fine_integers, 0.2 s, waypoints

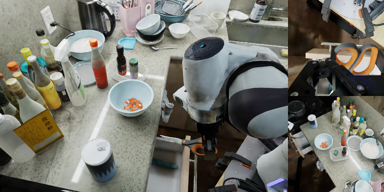R 216 152 131, -24 -13 -96, -55 84 3, 68. Camera 178 492 666, 44 -50 -74, -75 -66 0
21621,15240,13149,8245,-27504,781,6809

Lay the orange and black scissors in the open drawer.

19507,19918,11926,7291,-27193,1285,2801
